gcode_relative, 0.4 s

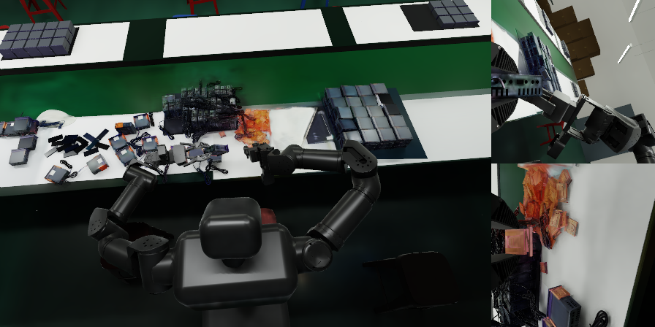R 534 -87 138, 69 25 -68, -27 96 7, 28. L 484 95 220, 10 -99 0, -94 -10 -31, 28. Camera -140 -38 1232, 48 -2 -88, -8 -100 -2

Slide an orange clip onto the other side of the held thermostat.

T1 G91 G1 X-17.5 Y16.0 Z21.3 A2.9 B-7.7 C12.8 S0.0
T2 G91 G1 X0.0 Y0.0 Z0.0 A0.0 B0.0 C0.0 S0.0
